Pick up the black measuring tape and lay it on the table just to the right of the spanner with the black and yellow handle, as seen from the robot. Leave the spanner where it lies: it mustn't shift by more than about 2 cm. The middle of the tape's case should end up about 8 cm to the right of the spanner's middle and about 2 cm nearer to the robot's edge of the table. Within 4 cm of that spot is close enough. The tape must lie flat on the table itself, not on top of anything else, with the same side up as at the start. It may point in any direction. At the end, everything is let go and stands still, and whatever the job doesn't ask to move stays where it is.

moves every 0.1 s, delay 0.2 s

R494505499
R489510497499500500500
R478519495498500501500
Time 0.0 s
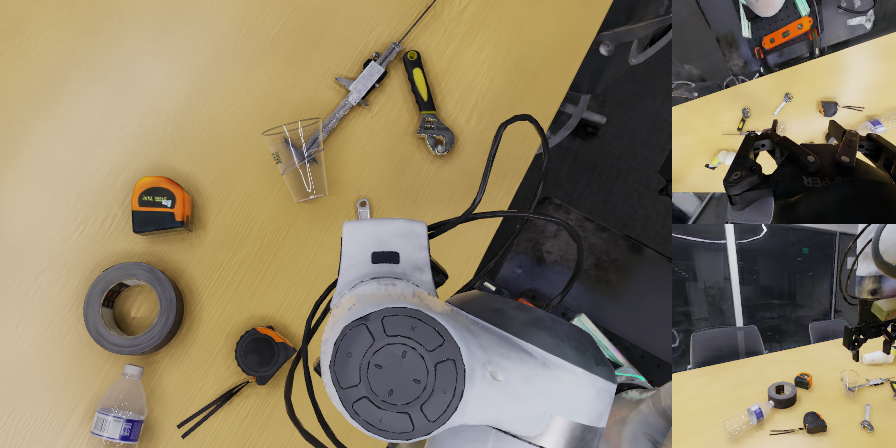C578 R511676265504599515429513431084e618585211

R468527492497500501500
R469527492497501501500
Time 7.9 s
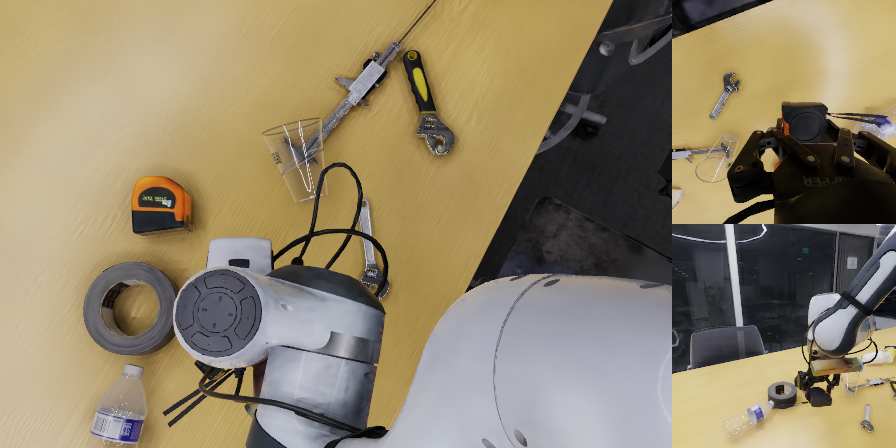C578 R475721263498600500430498429071e566581243

R511492500
R509491501
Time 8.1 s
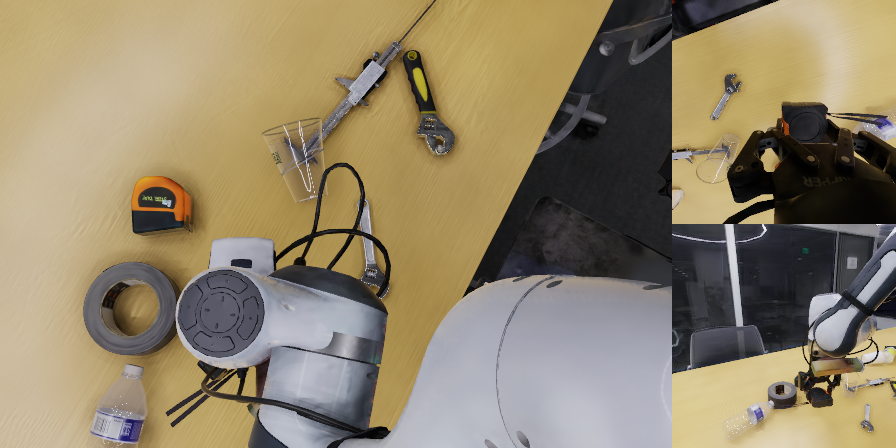C578 R476721262499600499430499429071e566581242

R507493501
R504495501
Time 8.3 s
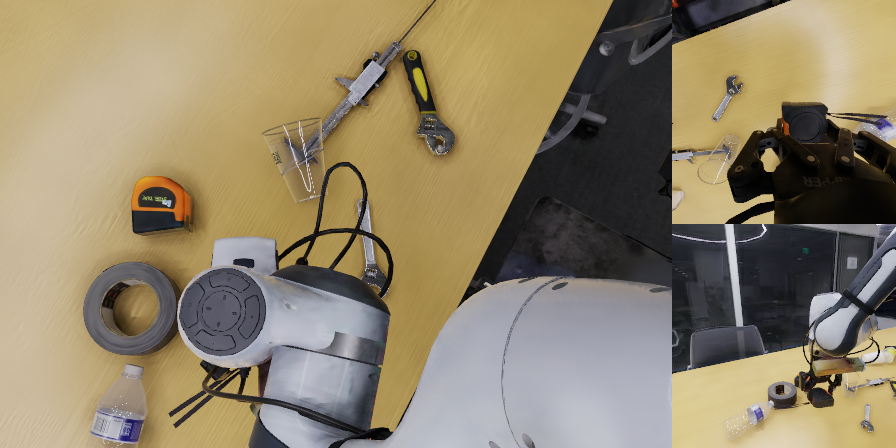C578 R477720262499600499430499429071e567580242

R502498500
hold
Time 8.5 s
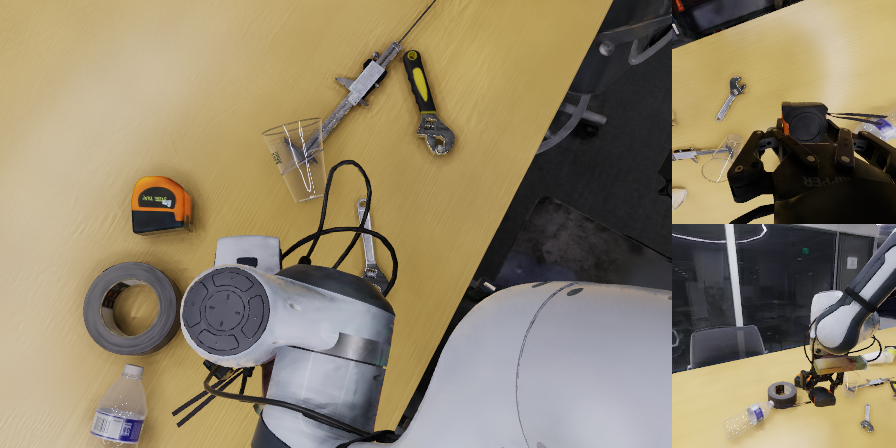C578 R478719263499600500430499429071e569580241

R499502500
R498502500
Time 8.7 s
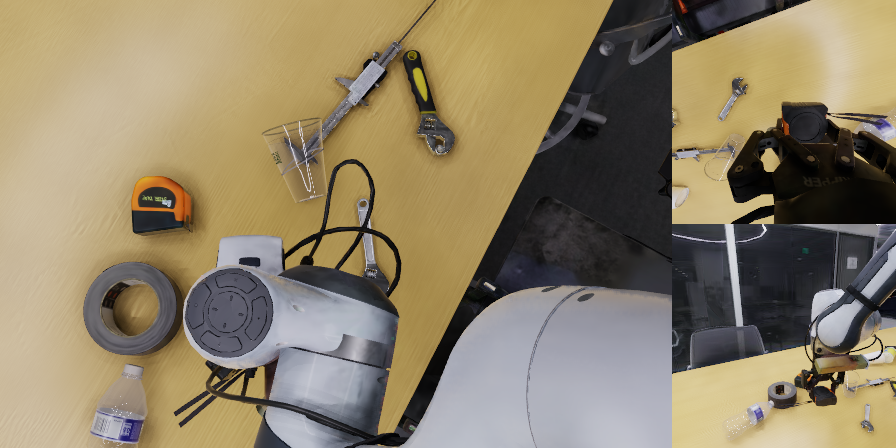C578 R479718263499600500430500429071e569579240

R498502500
R498502500
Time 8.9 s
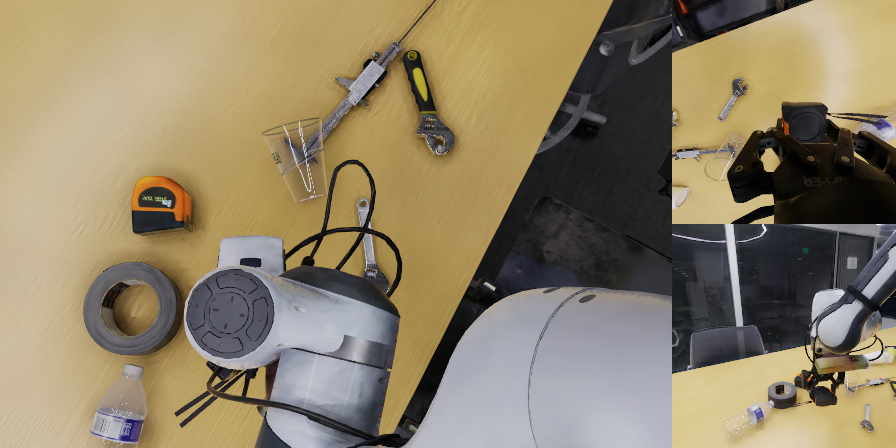C578 R479718263500600500430500429071e569579240

R498502500
R498502500
R498502500
R498502500
R502501507499498500490
R507499513499496500490
R515497525500494500490
R523495534500492500490
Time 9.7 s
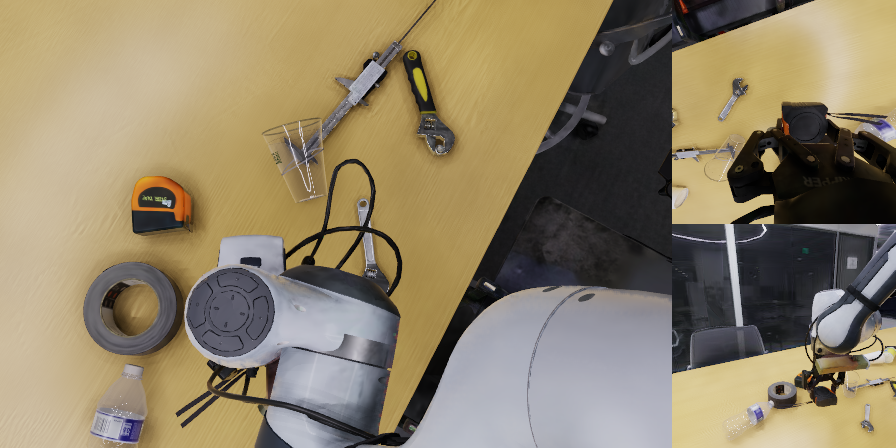C578 R479719263500600499431499428071e569579241

R525494535501492500490
R529491536501492500490
